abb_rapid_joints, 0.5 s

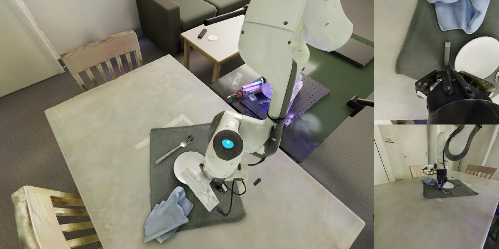R joints -3 36 17 -117 -23 148 -151, 556 145 19, -2 -3 -100, 1 -100 3, 11. Camera 762 260 736, -34 -44 -83, -79 61 0
MoveAbsJ [-2.8,35.9,17.0,-117.1,-22.7,148.3,-151.2], vmax, fine, tool0;
g_MoveTo 10.9;

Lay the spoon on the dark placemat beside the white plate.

MoveAbsJ [-5.0,36.7,19.0,-116.7,-22.7,149.7,-151.6], vmax, fine, tool0;
g_MoveTo 0.4;
